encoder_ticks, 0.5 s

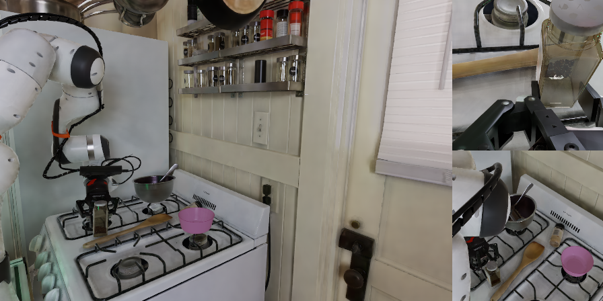R joints 30 37 25 -113 -30 90 -10, 293 246 59, -19 -79 -59, -98 17 8, 42. Camera 77 -646 463, 64 75 -18, 76 -64 2
2387,2465,2327,758,1706,3078,1936,42

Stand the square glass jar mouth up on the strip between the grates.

2399,2469,2316,759,1684,3087,1968,2
